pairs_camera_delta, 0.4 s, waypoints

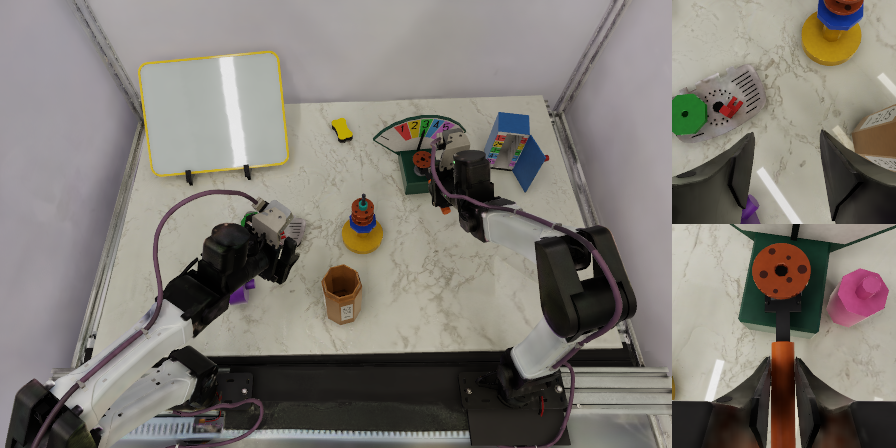R 226 -88 1043, -20 -44 87, 97 -23 11, 18. L -103 47 915, 52 -40 75, 81 51 -29, 52. Camera 963, -3 -50 -87

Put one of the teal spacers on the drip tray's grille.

R: position x=+1 y=+2 z=+0 rotation rx=-0.7 ry=+0.2 rz=-0.2 grip=-18 | L: position x=+107 y=-58 z=-17 rotation rx=+0.8 ry=+3.3 rz=+3.7 grip=-12
